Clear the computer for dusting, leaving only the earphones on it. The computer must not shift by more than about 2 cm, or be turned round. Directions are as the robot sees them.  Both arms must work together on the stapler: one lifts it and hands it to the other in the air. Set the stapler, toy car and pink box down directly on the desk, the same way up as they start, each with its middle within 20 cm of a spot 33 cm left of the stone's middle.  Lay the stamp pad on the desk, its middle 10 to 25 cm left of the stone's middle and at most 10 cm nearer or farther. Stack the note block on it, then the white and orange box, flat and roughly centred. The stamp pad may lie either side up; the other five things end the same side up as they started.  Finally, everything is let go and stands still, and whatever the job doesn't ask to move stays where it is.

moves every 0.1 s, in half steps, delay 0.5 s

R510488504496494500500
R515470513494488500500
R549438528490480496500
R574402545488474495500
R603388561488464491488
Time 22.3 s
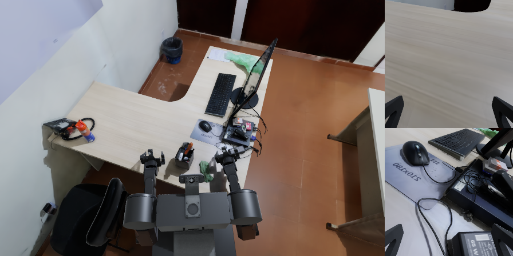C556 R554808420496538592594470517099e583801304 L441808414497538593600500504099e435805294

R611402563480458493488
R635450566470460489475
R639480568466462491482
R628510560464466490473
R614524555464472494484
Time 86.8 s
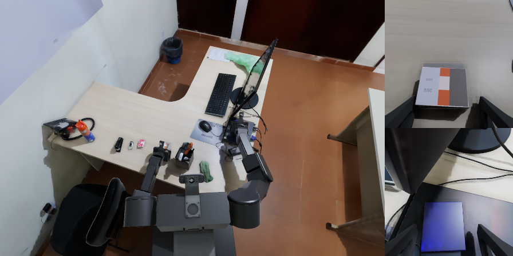C556 R581811471507564576600500491067e599772361 L457823426522558578596499474070e419799315

R494510496 L497384520520502499500
R492510496 L495422518516502501500
R494506498 L493442518514502501500
R496504498 L493450518514502503500
R498504498 L493452520514502503500
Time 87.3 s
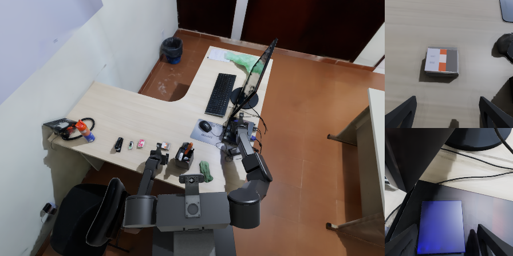C556 R581813471507564576600500491067e598772361 L455809416522563575597498474070e416799309

L493452518512502503500
L493452518512502501500
L495460516512500501500
L498480508
L502494500
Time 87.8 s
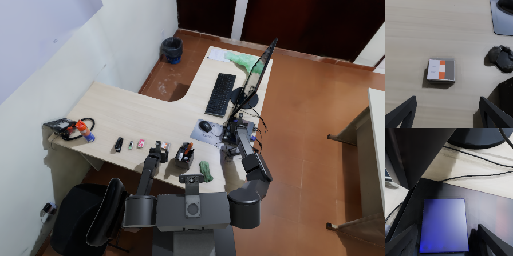C556 R580813471507565576600500492067e598772361 L455805416522562575596497474070e416799310

L500496500
hold
hold
hold
R500500500500500500460
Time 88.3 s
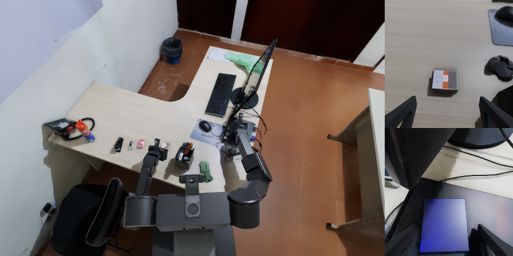C556 R580813471507565576600500492067e598772361 L454800418522558578596499473070e415798312

R500500500500500500460
R500500500500500500460
R502500500500500500460
R502500500500500500460
R502498500500500500460
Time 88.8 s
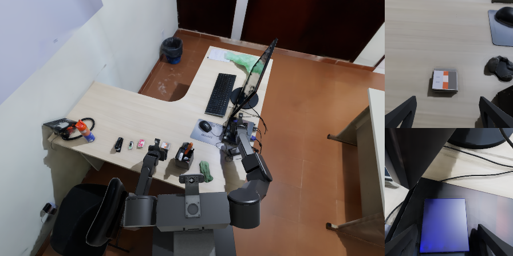C556 R580813471506565576600500492053e598772361 L454799418522558579596499473070e415798312

R504482492
R507466484
R504434458502488500490
R509410434506478498490
R510402420510462494490
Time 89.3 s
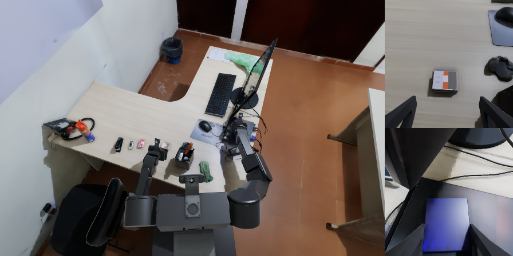C556 R580814471506565576600500492049e599772360 L454799418522558579596499473070e415798312

R493406422508448494490
R456426444508440494490 L499492514500510500500
R437446465508438494490 L501486526500520500500
R429470481504440494490 L496474552500532500500
R432472495506442494490e496470538 L495476566496544502500
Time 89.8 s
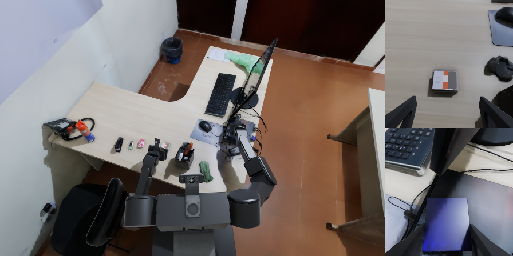C556 R573804460492567574600503509049e605771355 L454799418522558579596499473070e414797313

R444480506504446496490e484470549 L505478578496550506500
R430494507500446498490 L523484579496554504500
R404498504500442500490 L555500566494558502500
R396494503500440500490 L570512557492556502500
R406496506500442498490 L594520546490556502500
